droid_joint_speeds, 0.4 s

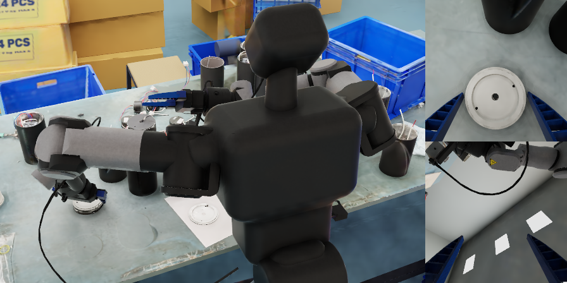R joints -78 -35 83 -81 134 35 -20, 415 205 354, 9 98 16, -75 -4 66, 102. L joints -61 84 -100 -77 -36 -21 -29, 423 429 25, 41 -23 -88, -50 -87 0, 101. Camera -860 464 1163, 76 -27 -60, -33 -94 0

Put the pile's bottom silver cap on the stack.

[-0.04, -0.06, -0.01, -0.07, -0.02, -0.03, 0.03, 0.00, -0.15, 0.12, -0.08, -0.13, -0.09, -0.04, -0.13, 0.00]
